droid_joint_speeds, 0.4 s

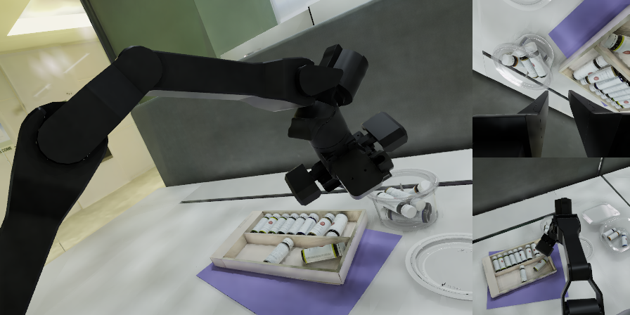R joints -22 135 112 -37 -16 127, 549 -174 122, 55 7 -83, -50 83 -26, 25. Camera 74 -336 359, 75 61 -25, 51 -78 -37

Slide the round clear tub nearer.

[-0.01, 0.18, 0.22, -0.08, 0.01, 0.23, 0.71]
